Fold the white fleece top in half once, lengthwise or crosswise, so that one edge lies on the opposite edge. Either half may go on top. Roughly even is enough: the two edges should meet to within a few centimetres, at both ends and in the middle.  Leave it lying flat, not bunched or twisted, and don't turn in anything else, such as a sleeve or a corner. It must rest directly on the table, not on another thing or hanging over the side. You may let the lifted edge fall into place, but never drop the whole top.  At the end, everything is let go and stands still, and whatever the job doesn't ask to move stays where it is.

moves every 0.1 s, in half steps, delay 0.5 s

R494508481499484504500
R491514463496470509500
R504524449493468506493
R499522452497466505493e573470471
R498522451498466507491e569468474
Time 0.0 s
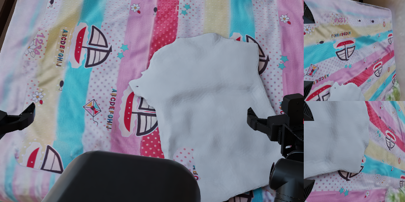C566 R586738352485560579598499519094e565698224 L417702341528556578594501466095e410693219

R497524447497464505494
R496524449501464502493
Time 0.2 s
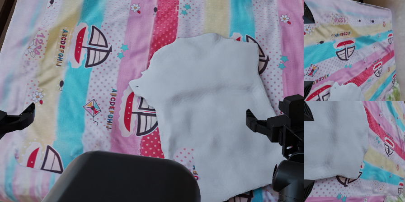C566 R583738349476559577596502528094e568697223 L417702341528556578594501466095e410693219

R496522449502466499495
R494522450501466498493
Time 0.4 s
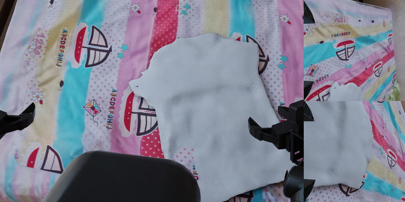C566 R583739345465559573592505540092e574695221 L417702341528556578594501466095e410693219

R494520450501464496495
R494518452502466493493
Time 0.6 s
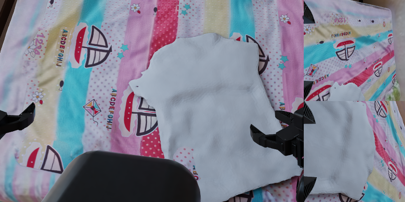C566 R582741340454558567585507552087e581692218 L417702341528556578594501466095e410693219

R495516454504466491495
R495518454502466487494
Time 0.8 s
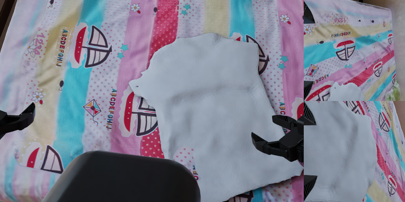C566 R581742335445557561577506563083e585690218 L417702341528556578594501466095e410693219

R496518456501468483495
R494516456501468483494
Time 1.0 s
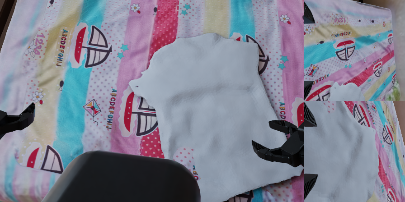C566 R580744329438557554568505573080e588688217 L417702341528556578594501466095e410693219

R494516456501468483495
R494518458500470479494
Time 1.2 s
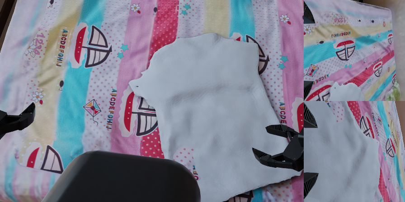C566 R579745325433558546558502581076e591686218 L417702341528556578594501466095e410693219

R494518458500472477500
R491516461500470477495
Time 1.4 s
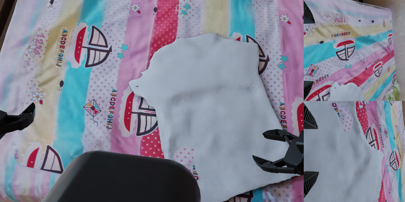C566 R578747320431561539547497588073e594684218 L417702341528556578594501466095e410693219

R493516462500470477500
R493516462500472477495
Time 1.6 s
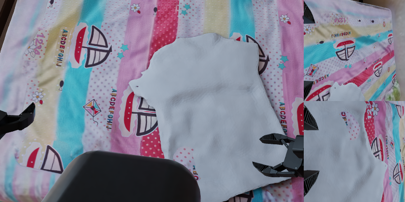C566 R578748316431566531536494593070e596683218 L417702341528556578594501466095e410693219

R491518463497472476500
R490518465497472476494
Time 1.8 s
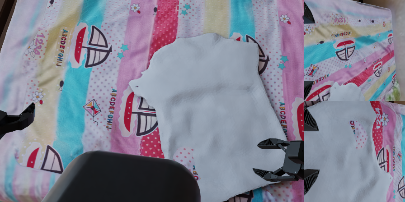C566 R577750311434571524526491596067e598681218 L417702341528556578594501466095e410693219

R493520467497472476500
R493520467495476476495
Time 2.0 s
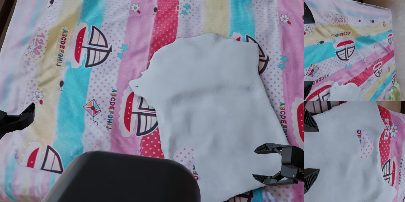C566 R577752307438577517514489598064e600679217 L417702341528556578594501466095e410693219

R492516473496480480500
R493512477498484486500
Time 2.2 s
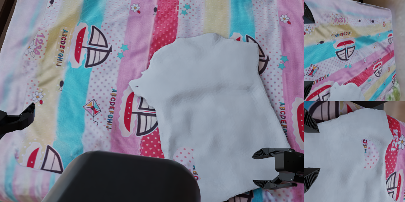C566 R577754303444582511503489599062e601677217 L417702341528556578594501466095e410693219

R496508487498492492500
R497508488498492492500
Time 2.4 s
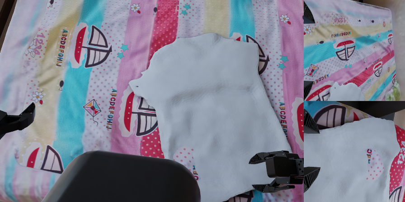C566 R576756300451587505492490599059e603676217 L417702341528556578594501466095e410693219

R499508490497490490500
R497508488497490490500
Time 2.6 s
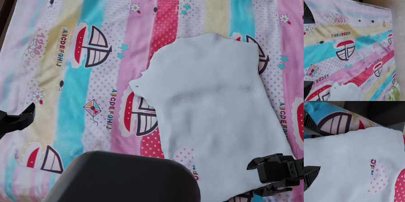C566 R576759297459591500483493598056e604675217 L417702341528556578594501466095e410693219

R497508490498492492500
R497508488498490492500
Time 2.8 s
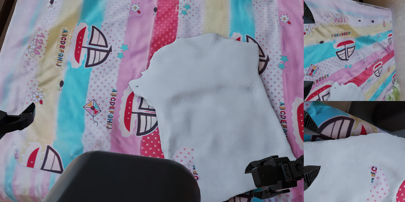C566 R575760295463593497478494597055e604675216 L417702341528556578594501466095e410693219

R500506492500492492500
R497502497
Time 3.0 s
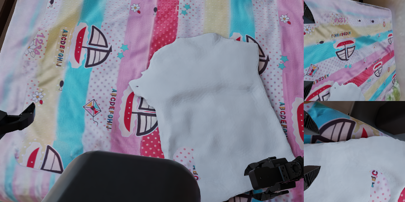C566 R575761293466594495475496597055e604675217 L417702341528556578594501466095e410693219

hold
hold
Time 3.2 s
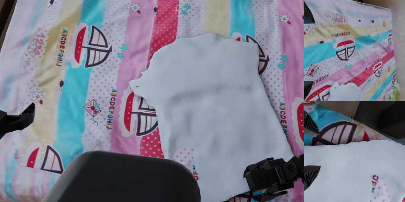C566 R575762292469595493472498596055e604675217 L417702341528556578594501466095e410693219

hold
R497514497
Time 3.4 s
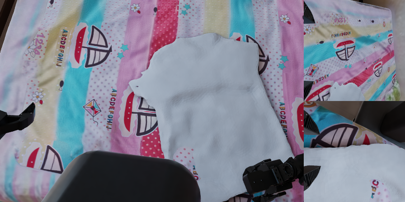C566 R575763291472596492469499595055e604675217 L417702341528556578594501466095e410693219

R497526497
R497528497
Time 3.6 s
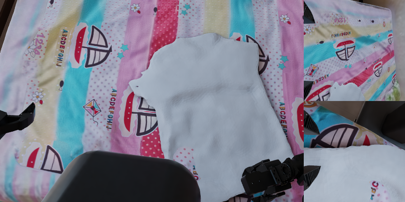C566 R575763291473596492468499595055e604675217 L417702341528556578594501466095e410693219

R498514501
R498512501
R498514501
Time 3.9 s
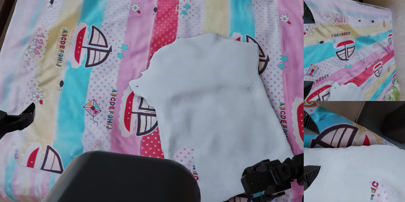C566 R575763291474596492468499595055e604675217 L417702341528556578594501466095e410693219

R498516499
R498514499
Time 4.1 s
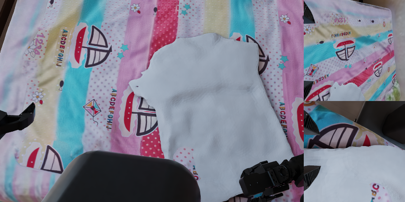C566 R574766291474596492467499595055e604675217 L417702341528556578594501466095e410693219

R498516499
R498514501
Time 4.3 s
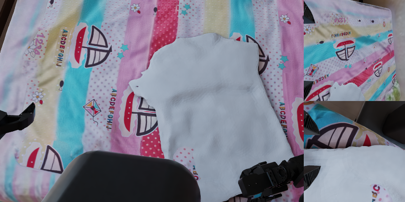C566 R574767291474596492467499595055e603676218 L417702341528556578594501466095e410693219

R500508500500500500460
R501502502500500500460
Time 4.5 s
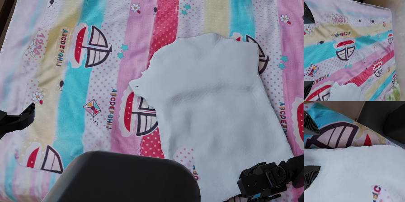C566 R574769290474596492467499595055e603677218 L417702341528556578594501466095e410693219

R500502500500500500460
R502504493498500501472
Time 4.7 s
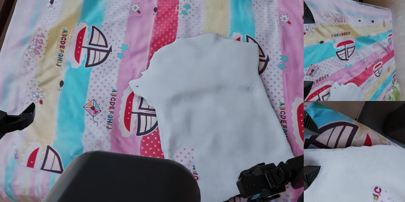C566 R574770290474596492468499595055e602677218 L417702341528556578594501466095e410693219

R504506491496500499484
R501504496498500501491
